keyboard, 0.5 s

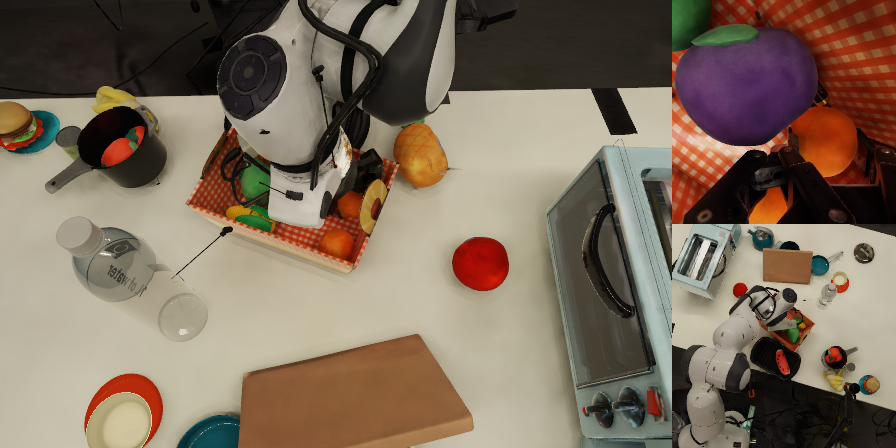R 15 590 333, 26 95 18, 84 -31 45, 47. Camera 631, -1 89 45, 100 2 0

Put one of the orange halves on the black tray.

> a19 r86 w21 k1 e3 j2 x39
